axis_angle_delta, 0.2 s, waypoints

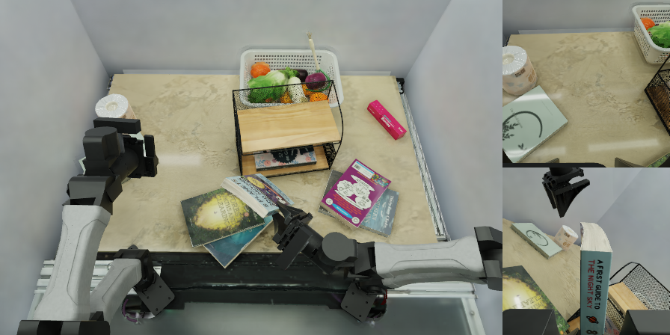R 146 -46 191, 66 75 -2, 60 -51 62, 17. L 255 292 218, 80 -9 -59, -8 -100 4, 60. Camera -158 14 939, 49 0 -87, 1 -100 1

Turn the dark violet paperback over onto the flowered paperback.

right position: 2.2 -3.2 -2.5; rotation: -0.79 -0.40 -0.47 23.7; gripper: 0.0
left position: -0.4 1.5 -2.6; rotation: 0.33 0.64 0.69 6.4; gripper: 5.9
